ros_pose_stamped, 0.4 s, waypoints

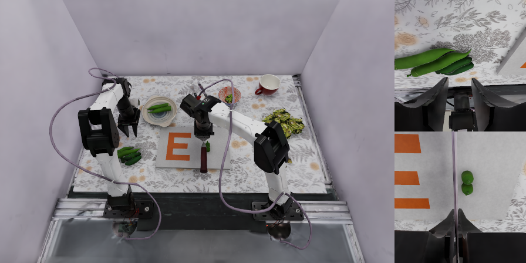R 283 -4 115, 31 -2 -95, 0 -100 2, 2. L 315 323 90, -15 -5 -99, 4 -100 4, 32. Camera -198 2 934, 53 2 -85, 2 -100 -2
right_pose: {position: {x: 0.2826, y: -0.0037, z: 0.1147}, orientation: {x: 0.987, y: 0.003, z: 0.158, w: 0.008}}
right_gripper: {position: 0.0022}
left_pose: {position: {x: 0.3149, y: 0.3235, z: 0.0895}, orientation: {x: 0.997, y: 0.019, z: -0.075, w: 0.022}}
left_gripper: {position: 0.0322}

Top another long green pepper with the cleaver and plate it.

right_pose: {position: {x: 0.2826, y: -0.0039, z: 0.1146}, orientation: {x: 0.987, y: 0.003, z: 0.159, w: 0.009}}
right_gripper: {position: 0.0000}
left_pose: {position: {x: 0.2923, y: 0.3503, z: 0.0907}, orientation: {x: 0.967, y: -0.250, z: -0.040, w: 0.008}}
left_gripper: {position: 0.0321}
